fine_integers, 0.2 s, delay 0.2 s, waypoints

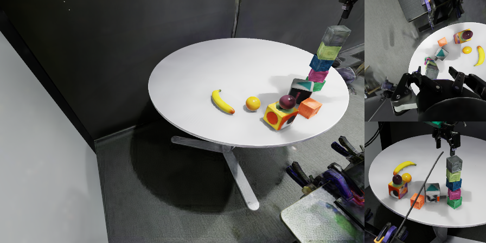R 486 -225 323, -5 -6 -100, 38 92 -7, 88. Camera 147 537 533, 66 -24 -71, -42 -90 -8
48607,-22453,32284,-6096,-30463,1009,8797

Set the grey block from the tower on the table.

53748,-24882,30645,-9374,-29941,34,8797
